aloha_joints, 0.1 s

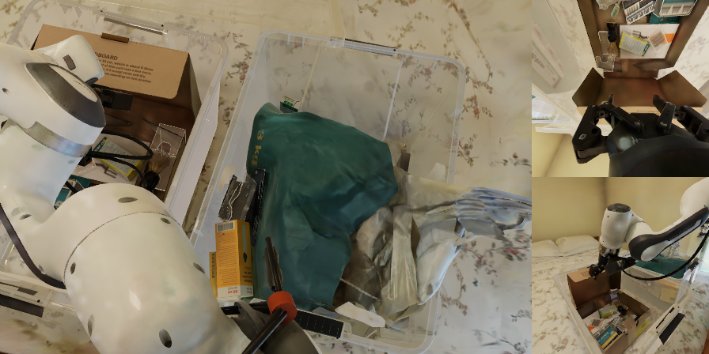R joints 34 39 14 -79 -37 129 67, 611 518 178, 44 -4 -90, 3 100 -2, 88. Camera 267 132 958, 32 8 -94, 25 -97 0
[0.597, 0.682, 0.253, -1.371, -0.652, 2.251, 1.173, 1.00]

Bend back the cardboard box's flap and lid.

[0.574, 0.784, 0.271, -1.191, -0.603, 2.203, 1.067, 1.00]
